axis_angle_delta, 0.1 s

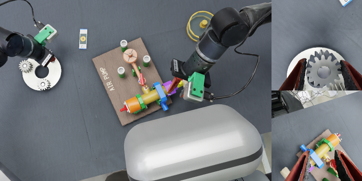R 274 -70 245, -37 52 -77, 48 82 32, 29. L 527 285 72, 10 -21 -97, -82 -57 4, 42. Camera 166 75 1037, 17 -5 -98, -26 -96 0

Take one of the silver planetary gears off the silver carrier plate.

right position: 0.0 0.0 0.0; gripper: 3.0
left position: -0.5 -0.3 -0.2; rotation: 0.02 -0.58 -0.81 0.6; gripper: 0.0
